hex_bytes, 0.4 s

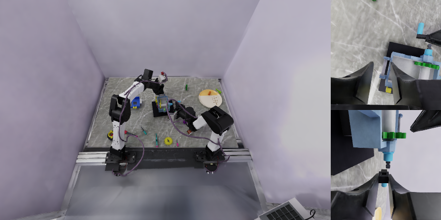R 101 847 574, -63 24 74, -5 -96 28, 20. L -12 792 674, 76 57 31, 37 0 -93, 36. Camera 937, 1 85 53, 100 -2 0

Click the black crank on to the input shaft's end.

7FE7F78047FF7FD7FEFED7F48088007F780B805940
